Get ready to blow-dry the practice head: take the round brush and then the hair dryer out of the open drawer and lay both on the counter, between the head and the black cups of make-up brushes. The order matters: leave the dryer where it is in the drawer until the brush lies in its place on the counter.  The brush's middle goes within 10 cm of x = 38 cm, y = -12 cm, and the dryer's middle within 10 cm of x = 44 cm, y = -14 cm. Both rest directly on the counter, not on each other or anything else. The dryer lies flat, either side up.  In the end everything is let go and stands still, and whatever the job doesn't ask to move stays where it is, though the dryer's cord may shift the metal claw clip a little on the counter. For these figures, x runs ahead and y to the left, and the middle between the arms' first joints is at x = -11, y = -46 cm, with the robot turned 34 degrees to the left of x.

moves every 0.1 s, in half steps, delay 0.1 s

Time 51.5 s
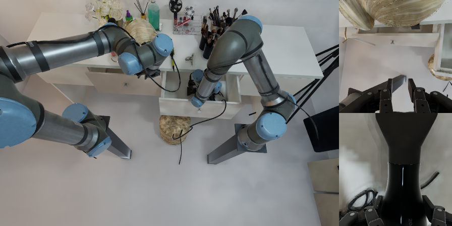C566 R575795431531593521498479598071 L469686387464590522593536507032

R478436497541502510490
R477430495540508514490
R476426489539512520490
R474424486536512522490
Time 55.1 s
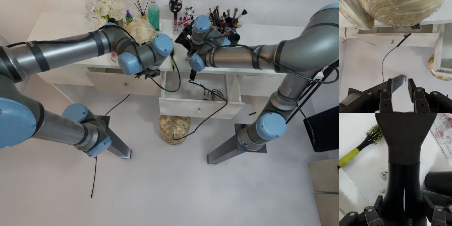C566 R544710453505593537560467573071 L469686387464590522593536507032

R484496527489504502490
R484498527489504502490
R487496522492504500490
R485500523492502498490
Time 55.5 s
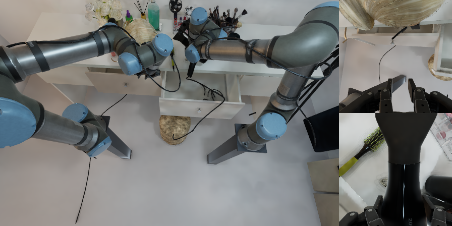C566 R541709458505595531562473573071 L469686387464590522593536507032

R483502523492500498490
R482504529490500500490
R482504527490502500490
R482502527490502500490
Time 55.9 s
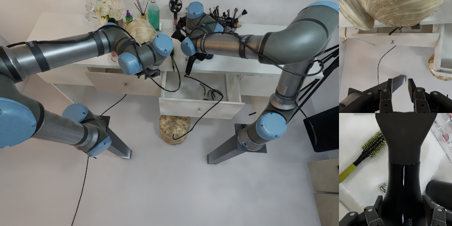C566 R538710462506597525562476574071 L469686387464590522593536507032

R480502527490502498490
R482502527490500498490
R485504525492500498490
R485506525492500498490
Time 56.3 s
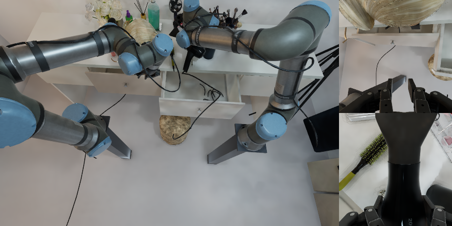C566 R535710467508598519563480575071 L469686387464590522593536507032

R485508525492500498490
R482508527490498498490
R484510527490498498490
R484510527490498498490
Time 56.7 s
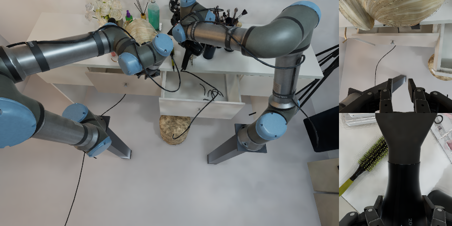C566 R532711472509599514562484577071 L469686387464590522593536507032

R484510527492500498490
R484508527492498498490
R485508525492498498490
R488510526492498498490
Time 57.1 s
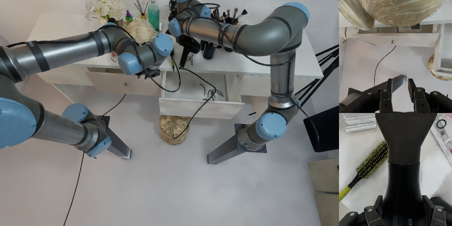C566 R529713477510599508561487578071 L469686387464590522593536507032

R488512526493498496490
R490512529493498496490
R490512529493498496490
R490512529493498496490
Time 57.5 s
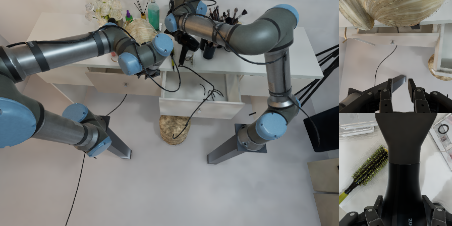C566 R527715481512599504560490579071 L469686387464590522593536507032

R488512528493498496490
R490510527493498496490
R494512527495498495490
R498514528495498493490
